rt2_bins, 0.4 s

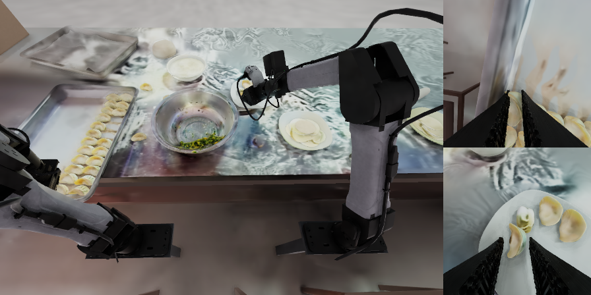R 527 -70 26, 54 43 -72, 62 -79 -1, 43. L 136 540 20, -6 27 -96, 99 17 -1, 20. Camera -59 51 541, 54 -2 -84, -2 -100 1

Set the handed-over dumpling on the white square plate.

0 125 132 181 130 126 129 138 128 128 128 128 128 128 206
